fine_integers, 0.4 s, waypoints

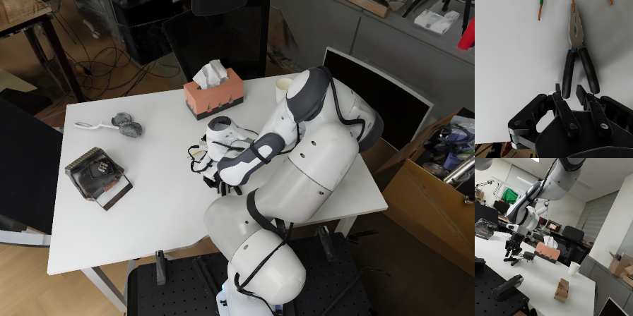R 411 53 34, -4 0 -100, 1 -100 0, 36. Camera -303 51 1146, 61 -4 -79, -7 -100 0
41143,5256,3367,-31378,-119,587,3635

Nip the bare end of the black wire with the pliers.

41724,5210,1920,-31390,96,76,3734
